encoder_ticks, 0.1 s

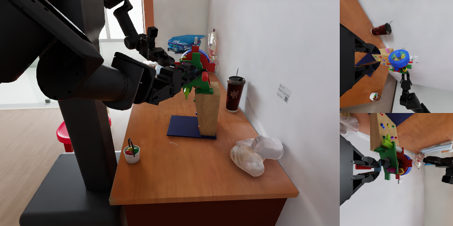R joints 121 -109 -75 -128 32 20 -29, 413 -87 312, 69 73 0, 0 0 100, 14. L joints 114 94 57 -111 49 -42 -4, 347 206 250, 59 -78 -21, -80 -60 0, 25. Camera 307 -780 552, 3 86 -51, 100 -4 -1
3422,810,1194,596,2407,2280,1714,14,3350,3118,2694,782,2610,1576,1998,25

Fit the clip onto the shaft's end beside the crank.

3421,809,1194,604,2406,2270,1713,7,3350,3118,2694,782,2610,1576,1998,26
